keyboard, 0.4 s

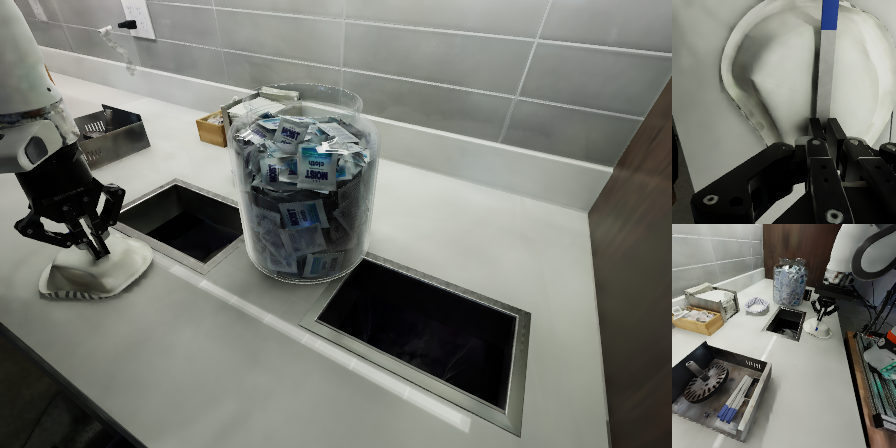R -351 344 369, 1 100 -1, 57 0 82, 9. Camera 395, 2 61 79, 100 -3 0

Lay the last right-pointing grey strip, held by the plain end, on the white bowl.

> x9
